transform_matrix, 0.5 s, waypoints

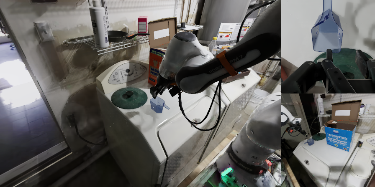R 423 111 138, 36 -7 -93, -4 100 -9, 38. Camera 6 534 562, 65 -49 -58, -59 -81 1
matrix: -0.934 -0.040 0.355 0.423 -0.067 0.996 -0.066 0.111 -0.351 -0.086 -0.933 0.138; gripper: 0.038

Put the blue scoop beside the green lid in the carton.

matrix: -0.926 -0.033 0.377 0.449 -0.066 0.995 -0.076 0.109 -0.373 -0.095 -0.923 0.049
